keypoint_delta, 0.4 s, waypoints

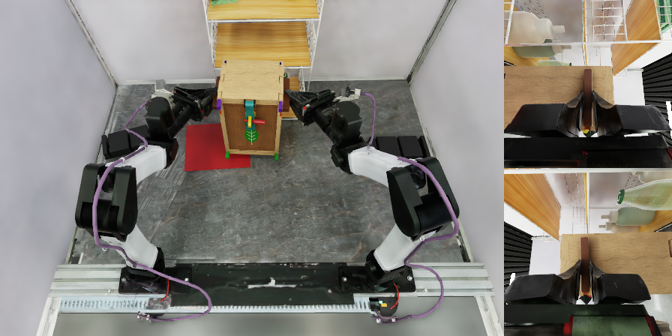R 91 702 638, -50 -1 87, -1 100 1, 17. L -124 701 651, 51 0 86, 1 -100 0, 17. Camera 955, -2 87 50, 100 3 0

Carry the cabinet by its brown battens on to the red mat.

R414505519484520491486487490 L414510490485518508486486508
